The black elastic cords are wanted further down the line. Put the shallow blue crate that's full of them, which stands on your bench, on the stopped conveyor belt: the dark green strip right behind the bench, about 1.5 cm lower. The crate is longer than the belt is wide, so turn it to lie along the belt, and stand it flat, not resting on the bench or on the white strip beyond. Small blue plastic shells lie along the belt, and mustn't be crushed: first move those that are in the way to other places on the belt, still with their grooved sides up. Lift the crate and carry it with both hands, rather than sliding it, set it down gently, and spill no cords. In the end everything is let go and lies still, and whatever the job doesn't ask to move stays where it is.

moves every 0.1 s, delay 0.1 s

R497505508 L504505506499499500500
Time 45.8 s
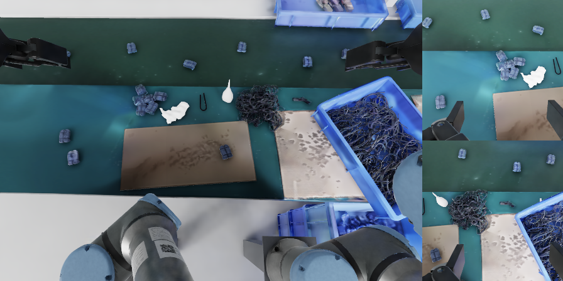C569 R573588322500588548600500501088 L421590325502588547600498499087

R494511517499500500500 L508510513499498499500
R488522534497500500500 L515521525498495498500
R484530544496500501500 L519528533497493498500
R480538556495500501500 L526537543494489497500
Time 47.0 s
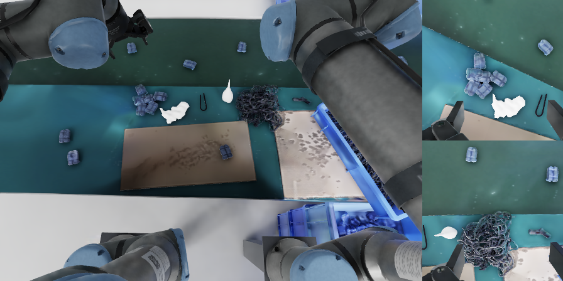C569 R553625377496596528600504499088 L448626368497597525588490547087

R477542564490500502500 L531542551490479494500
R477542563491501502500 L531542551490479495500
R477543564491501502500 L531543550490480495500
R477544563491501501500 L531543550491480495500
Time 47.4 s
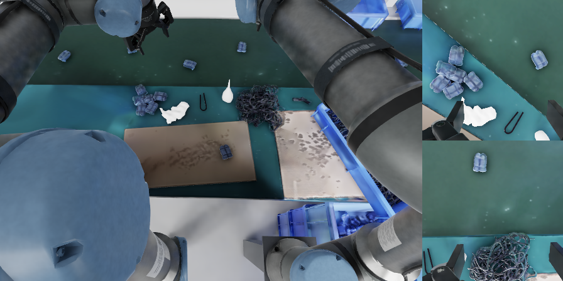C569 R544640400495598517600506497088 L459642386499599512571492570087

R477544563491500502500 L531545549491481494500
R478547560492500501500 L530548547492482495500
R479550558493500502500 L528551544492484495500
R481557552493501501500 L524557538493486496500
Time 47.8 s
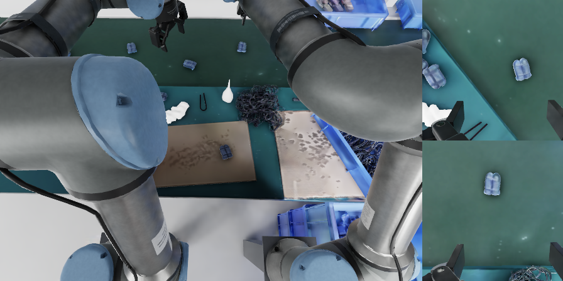C569 R536656422493600507600507496088 L469659403504600502553496585087

R483562546494501502500 L520561533494487496500
R489564531495501501500 L514559520495491498500
R493560520497500501500 L508553513497494499500
R497546508 L503539505
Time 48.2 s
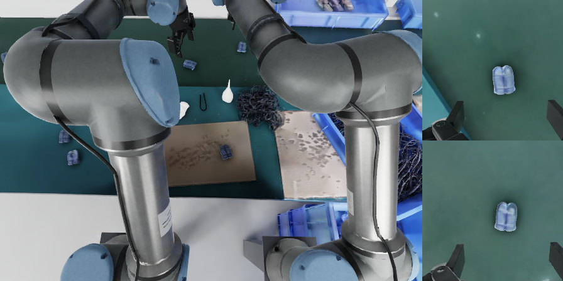C569 R531678435491600501600509495088 L475679412507600496542501591087

R499533504 L501528503
R500516500 L501514500
R500508500 L501507499
hold
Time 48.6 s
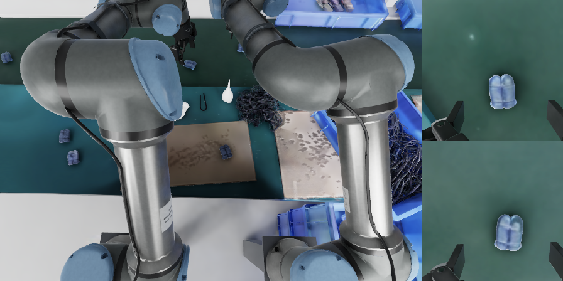C569 R531686436491600500599509495088 L475686413508600496541501591087

hold
hold
hold
R501512501500505500484 L500511500500494500483
R503522502500510500484 L501521499500488500483
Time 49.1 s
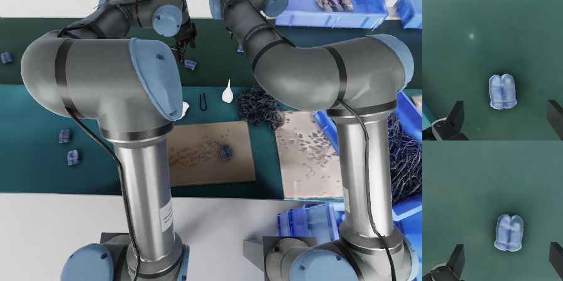C569 R531687436491600500599509494087 L475687413508600496540500592087

R503526502500509500474 L501525499500489500474
R503522501500504500489 L501521499500495500488
R502513500500500500460 L500513500500500500460
R502507500500500500460 L500507499500500500460
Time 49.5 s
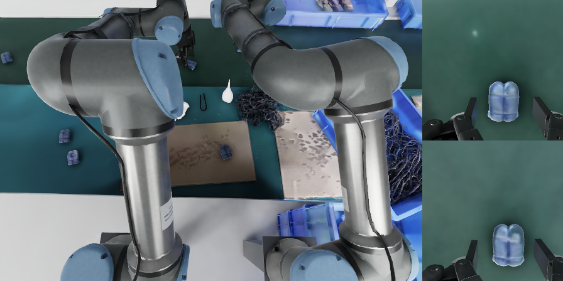C569 R532695437491600501599509486060 L476695412508600497531500595061

R501501500500500500460 L500502500500500500460
R500501500500500500470 L500501500500500500461
R500501500500500500479 L500500501500500500476
R500500500500500500479 L500499500500500500479
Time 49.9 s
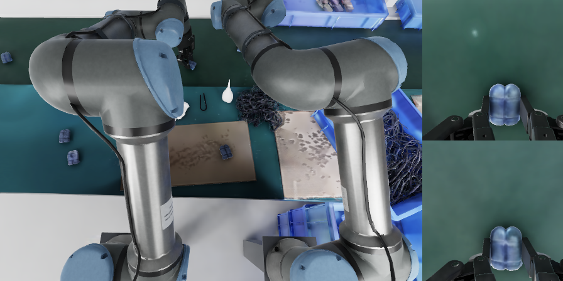C569 R532695437491600501599509486035 L476695412508600497531500595034

R500491500500500500479 L500490500500500500479
R500481500 L500481500500500500479
R500474500 L500474500
R500472501 L500474501
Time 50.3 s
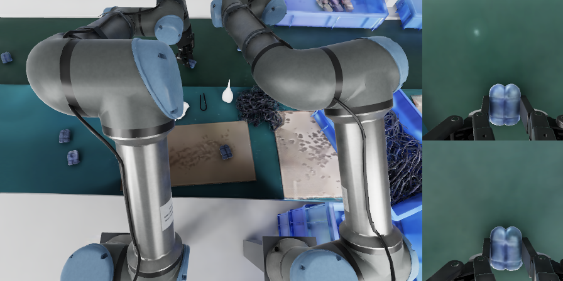C569 R532691436491600501599509486035 L476691412508600497531501595034

R500482501 L500483501
R500490501 L500491501
R500496501
R500497501
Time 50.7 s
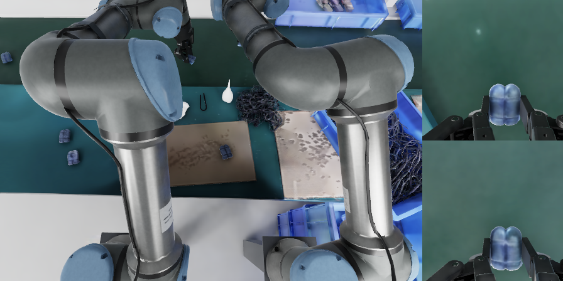C569 R532687436491600501599509486035 L476687412508600497531501595034

R500497501
R500497501
R500498500
R500498500
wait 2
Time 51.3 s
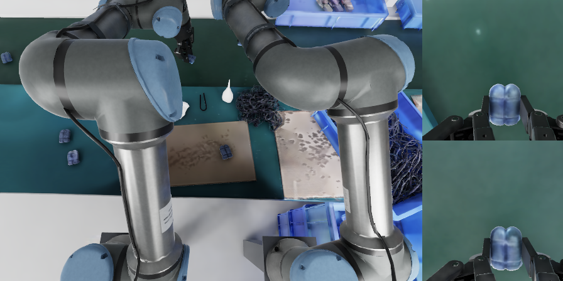C569 R532686437491600501599509486035 L476686412508600497531500595034

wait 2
R509500496 L490500500
R518499493 L481500500
R537497486 L462499500
R548496482 L452498501
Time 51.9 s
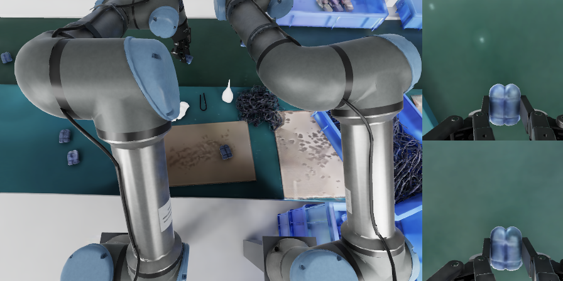C569 R538686434491600501599509486035 L470686412508600497531501595034

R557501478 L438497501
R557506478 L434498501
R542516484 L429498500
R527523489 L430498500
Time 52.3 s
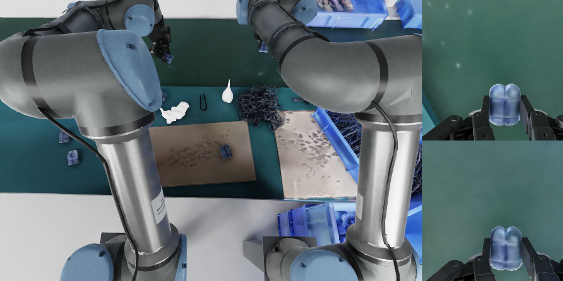C569 R558688427491600501599509486035 L447685412508600497531500595034

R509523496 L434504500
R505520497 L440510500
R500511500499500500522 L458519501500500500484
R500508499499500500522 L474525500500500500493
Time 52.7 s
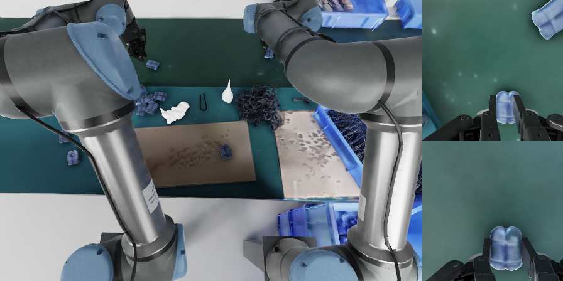C569 R560694426491600501599509486035 L426688412508600497531500595013

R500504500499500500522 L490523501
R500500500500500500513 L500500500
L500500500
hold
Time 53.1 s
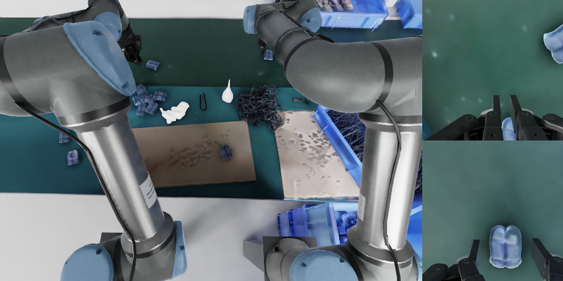C569 R560694426491600501599509486056 L424691412508600497531500595013

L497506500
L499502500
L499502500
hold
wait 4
